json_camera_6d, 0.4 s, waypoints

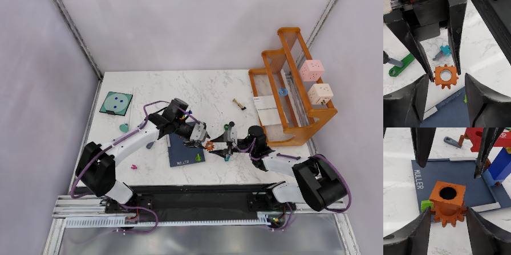R 89 82 913, -98 -3 18, 8 -95 30, 42. L 58 60 855, 87 42 25, -37 90 -23, 44. Camera 953, -1 -50 -87
{"right": {"position": [0.089, 0.082, 0.913], "rotation": [-0.164, -0.307, -0.938, 0.084, -0.951, 0.297], "gripper": 0.042}, "left": {"position": [0.058, 0.060, 0.855], "rotation": [0.317, -0.111, -0.942, -0.367, 0.901, -0.230], "gripper": 0.044}}

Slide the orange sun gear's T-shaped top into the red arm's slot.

{"right": {"position": [0.073, 0.084, 0.914], "rotation": [-0.155, -0.346, -0.925, 0.290, -0.911, 0.292], "gripper": 0.000}, "left": {"position": [0.029, 0.032, 0.849], "rotation": [0.402, -0.257, -0.879, -0.292, 0.874, -0.389], "gripper": 0.086}}
